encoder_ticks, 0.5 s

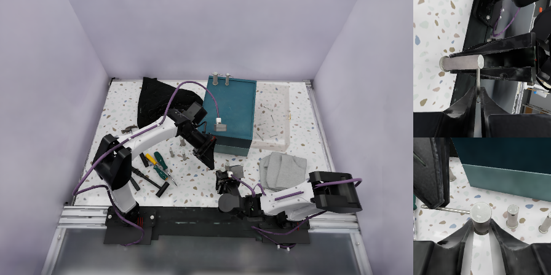R joints 90 73 19 29 72 34, 155 -53 122, 95 27 -13, 25 -95 -17, 19. L joints -41 101 80 -52 56 3, 161 -20 174, -43 -73 -53, -59 -23 78, 3. Camera -184 -15 979, 50 2 -87, 2 -100 -1
3075,2876,2261,2374,2872,2436,19,1579,3197,2955,1456,2683,2086,3

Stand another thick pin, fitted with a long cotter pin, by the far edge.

3072,2876,2260,2372,2872,2434,0,1552,3232,2984,1497,2674,2047,0
